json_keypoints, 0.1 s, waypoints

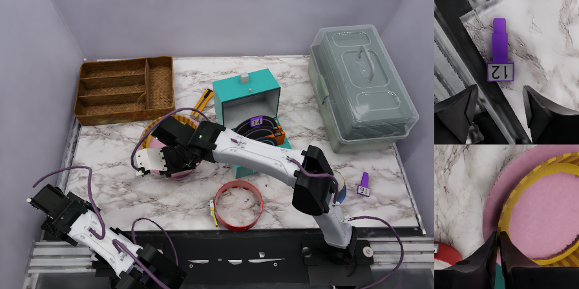R 224 156 142, 9 51 -86, 91 30 27, 3. L 83 443 48, 24 46 -86, 89 -45 0, 55. Camera -156 38 956, 48 0 -88, -1 -100 -1
{"right": {"points": [212.5, 95.1, 245.0, 212.9, 152.7, 139.1, 234.1, 159.6, 145.4]}, "left": {"points": [54.4, 388.2, 150.7, 116.5, 426.4, 48.3, 49.4, 460.4, 47.9]}}

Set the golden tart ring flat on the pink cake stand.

{"right": {"points": [214.5, 95.0, 250.7, 217.1, 157.9, 148.0, 235.3, 163.6, 154.0]}, "left": {"points": [54.6, 387.4, 150.0, 116.8, 426.2, 47.6, 48.6, 460.7, 47.7]}}
